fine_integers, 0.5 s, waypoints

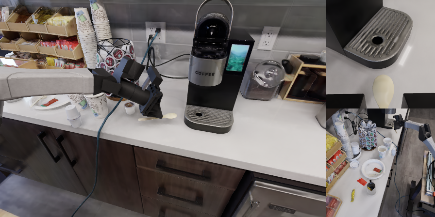R 519 -422 75, 44 -69 -58, -85 -53 -1, 8. Camera 70 -580 453, 77 24 -59, 30 -95 0
51885,-42240,7476,21461,-11938,11225,765

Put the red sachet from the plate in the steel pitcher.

51384,-44042,3416,21749,-11696,11078,181
